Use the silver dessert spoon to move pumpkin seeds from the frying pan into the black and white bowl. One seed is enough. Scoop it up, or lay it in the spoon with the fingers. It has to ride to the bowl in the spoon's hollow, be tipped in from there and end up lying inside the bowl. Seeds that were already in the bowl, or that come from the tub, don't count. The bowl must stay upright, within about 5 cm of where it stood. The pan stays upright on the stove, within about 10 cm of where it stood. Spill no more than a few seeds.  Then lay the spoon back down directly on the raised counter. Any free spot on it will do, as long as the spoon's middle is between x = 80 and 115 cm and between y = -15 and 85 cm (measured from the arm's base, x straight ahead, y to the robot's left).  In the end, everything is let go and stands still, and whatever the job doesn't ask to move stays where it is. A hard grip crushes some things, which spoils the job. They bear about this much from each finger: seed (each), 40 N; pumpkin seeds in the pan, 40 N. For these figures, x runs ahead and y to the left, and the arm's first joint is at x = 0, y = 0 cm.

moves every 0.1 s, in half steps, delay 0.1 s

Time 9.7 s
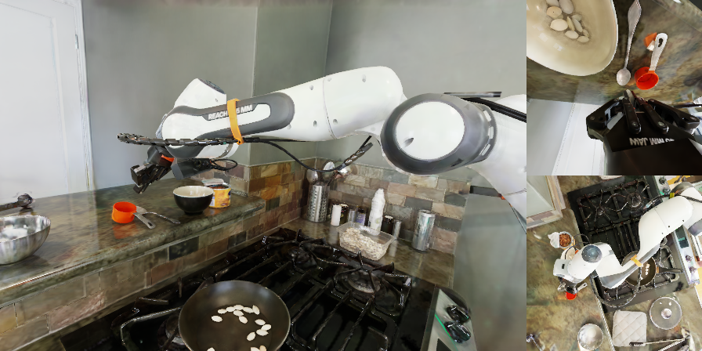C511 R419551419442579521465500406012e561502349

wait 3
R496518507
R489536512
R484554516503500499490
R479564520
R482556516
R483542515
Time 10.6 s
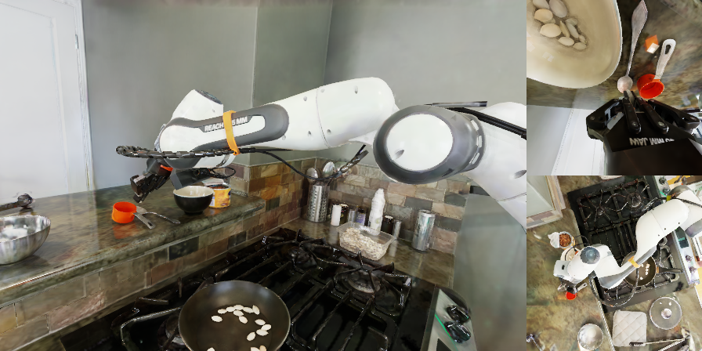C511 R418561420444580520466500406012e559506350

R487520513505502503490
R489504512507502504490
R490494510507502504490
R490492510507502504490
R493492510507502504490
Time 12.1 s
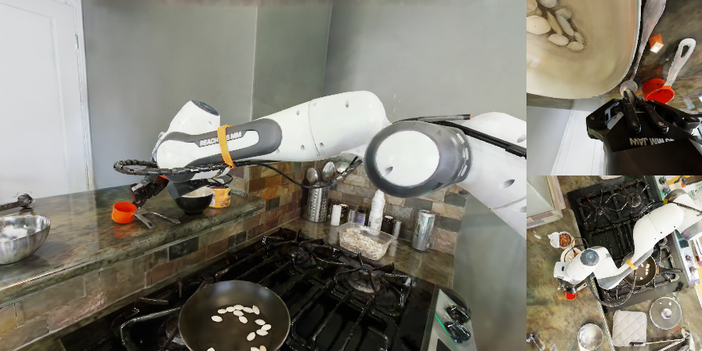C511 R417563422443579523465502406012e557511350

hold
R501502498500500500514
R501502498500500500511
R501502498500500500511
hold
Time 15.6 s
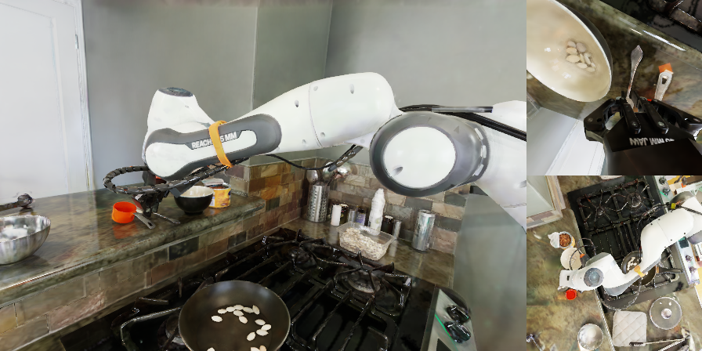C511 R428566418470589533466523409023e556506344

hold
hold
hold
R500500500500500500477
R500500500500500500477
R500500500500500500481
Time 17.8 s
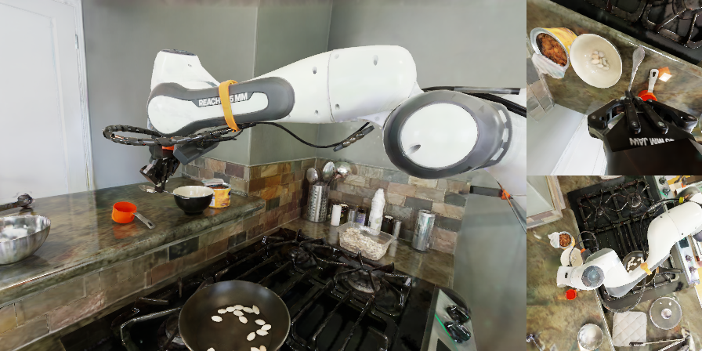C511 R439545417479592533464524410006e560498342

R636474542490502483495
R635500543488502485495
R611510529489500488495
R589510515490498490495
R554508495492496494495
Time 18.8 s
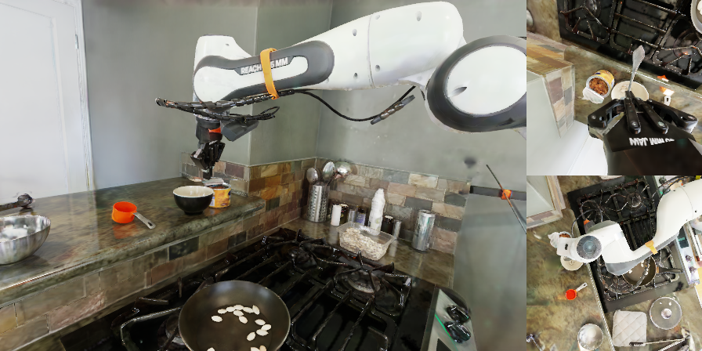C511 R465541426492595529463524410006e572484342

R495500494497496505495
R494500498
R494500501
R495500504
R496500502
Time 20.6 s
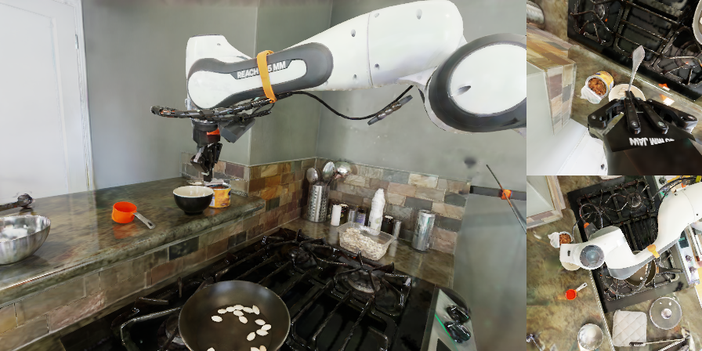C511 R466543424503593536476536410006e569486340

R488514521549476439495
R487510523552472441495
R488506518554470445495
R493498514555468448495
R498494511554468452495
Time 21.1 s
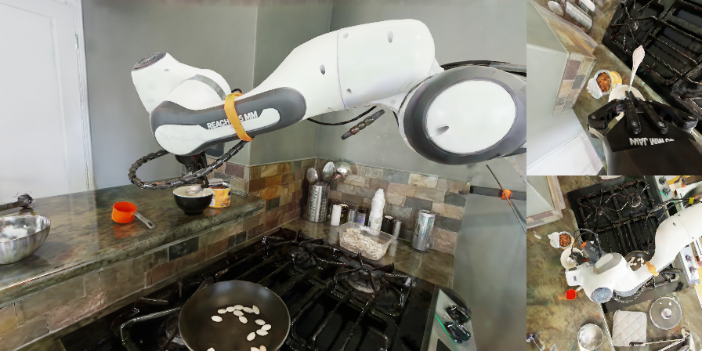C511 R464547426522574563510563423006e560494335

R499494509551466457495
R500492507544470464495
R504490505536476471495
R505482503524486482495
R504478501516492491495
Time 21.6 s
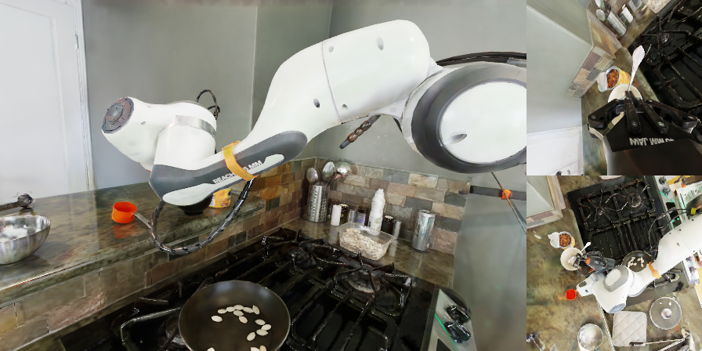C511 R463550427524552582537573443006e558493329

R501462498508500506495
R498450499500504517495
R490436490492510533495
R482432483483516546495
R452444460472514556495
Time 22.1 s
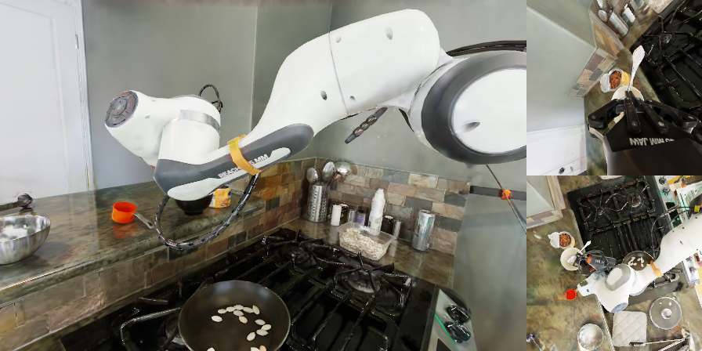C511 R463544426521557579529574439006e560490329

R421460439464508560495
R386486415457502560495
R363504402452498560495
R352518397451494558495
R346524400451494558495
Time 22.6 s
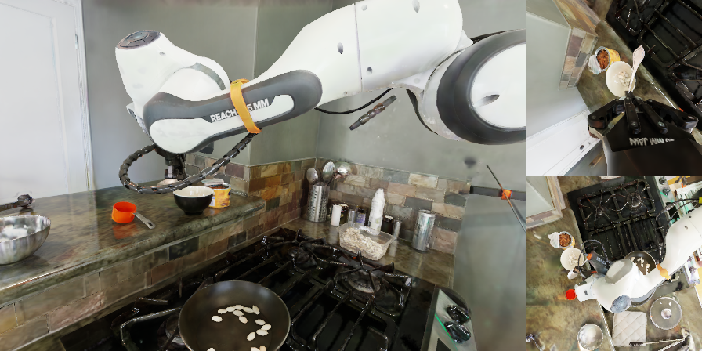C511 R446541409494581558506558419006e563488331

R342528405452494557495
R341532407450494556495
R346552417454496551495
R354572427455496545495
R387596457469500527495
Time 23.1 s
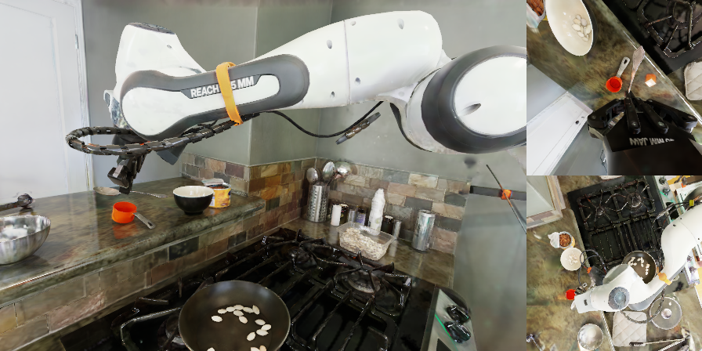C511 R420547389463588529498530405006e559494335

R415612483481502514495
R443600502492504504495
R457580507496504502495
R466554508
R472536505
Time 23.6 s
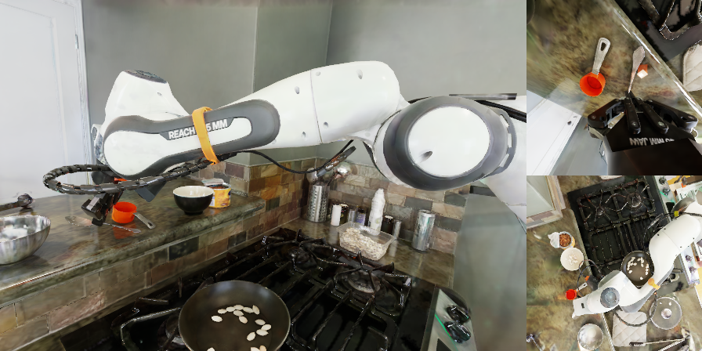C511 R412564387459589522497523403006e553505338

R477520501
R482512502
R483508500
R486508500
R486510500
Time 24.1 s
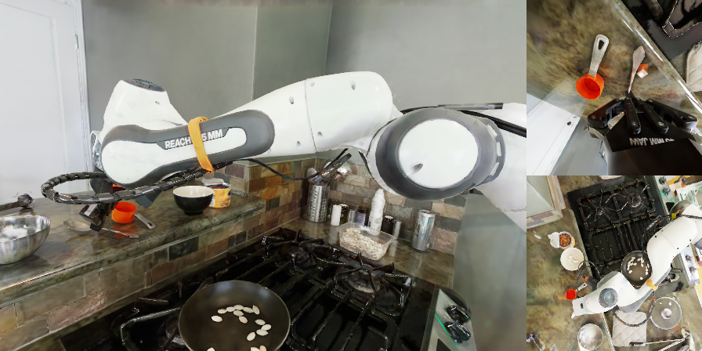C511 R410565387458588522497522403006e552508338

R487512501
R487510501
R491504503
R497502505
R501500506
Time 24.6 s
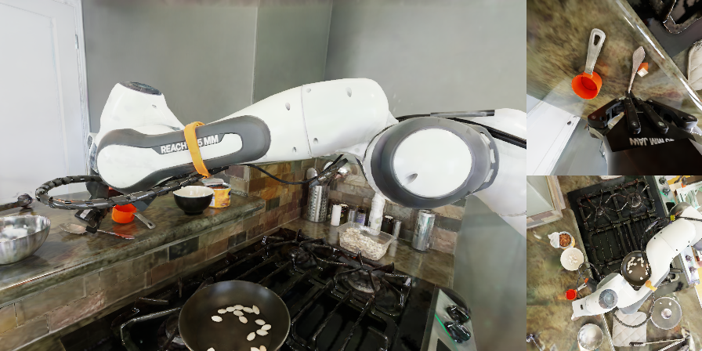C511 R408566387457588522496522403006e551510338

R505500503
R508500503
R509500501
R509500501
R507500500
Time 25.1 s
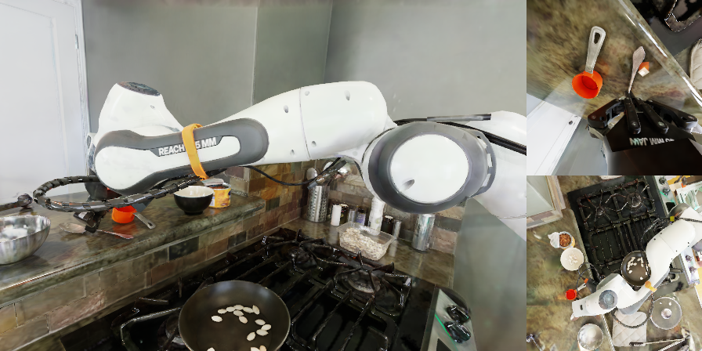C511 R408566387457588522495522403006e550511337

R507500500
R507502500
R506502499
R506500499500500500540
R506500499500500500540
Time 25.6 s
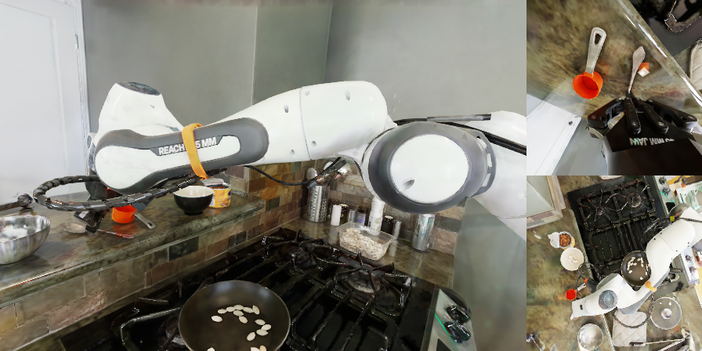C511 R408566387458588522495522403008e550511337

R504494501500500500540
R503486499500500500540
R508460498500500500540
R514438497500500500540
R531412497501500503540
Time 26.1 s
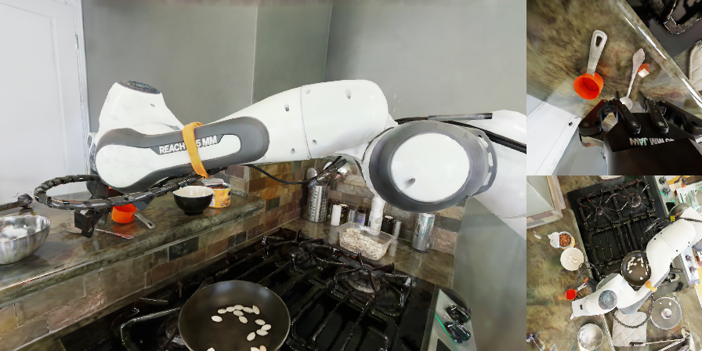C511 R409565387459588523495523403056e552508337

R547396495501500503532
R567404494499498502523
R582416490498498499513
R579442486
R570462480
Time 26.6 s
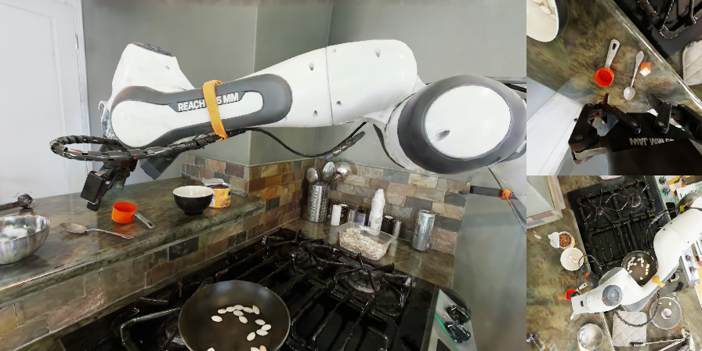C511 R418548389459588525494525403089e558497336

R546480478494496501500
R523492477495496504500
R506496480496496507500
R496498481494496508500
R491496484496496509500
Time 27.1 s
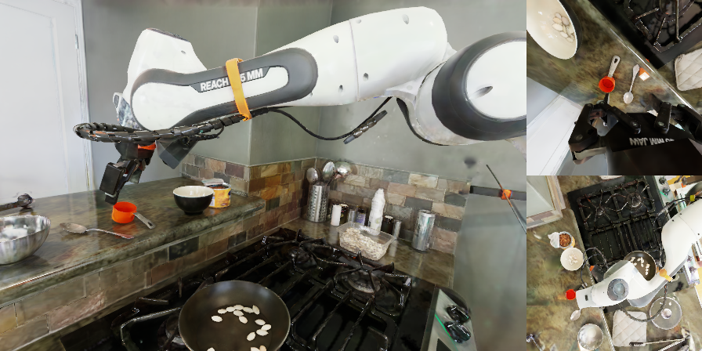C511 R425546388462589525495525403089e564488335

R487492487495496511500
R491490489494496508500
R495492494497498505500
R498494496
R497498498
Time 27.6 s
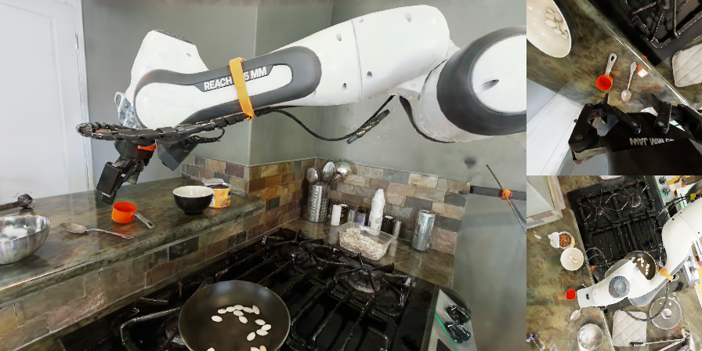C511 R424545387458588523494522403089e565487335

hold
hold
hold
hold
hold
hold
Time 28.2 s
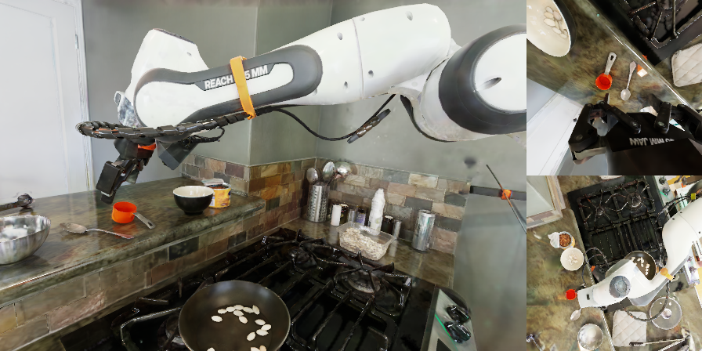C511 R424545386458588523495523403089e566487335

hold
hold
hold
hold
hold
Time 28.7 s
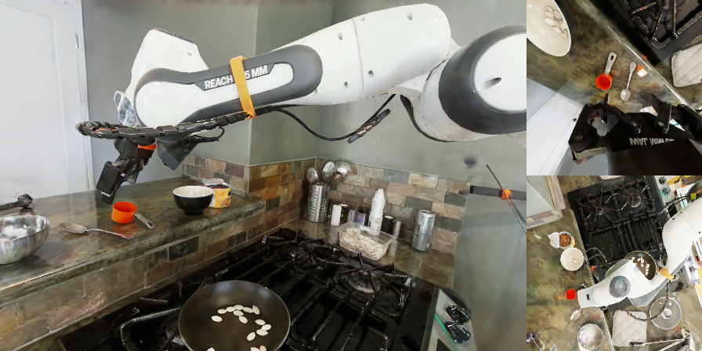C511 R424545386458588523495523403089e566487335

hold
hold
hold
hold
hold
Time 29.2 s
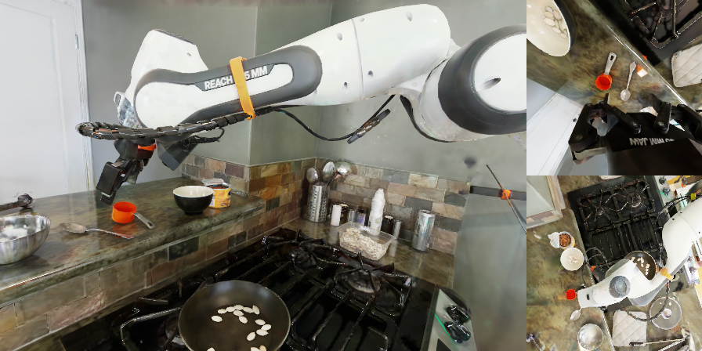C511 R424545386458588523495523403089e565487335

R498498503
R498498503
hold
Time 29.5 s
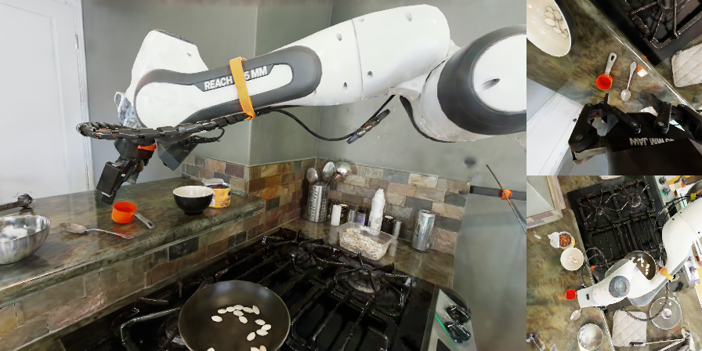C511 R424545387458588523495523403089e565487335

done
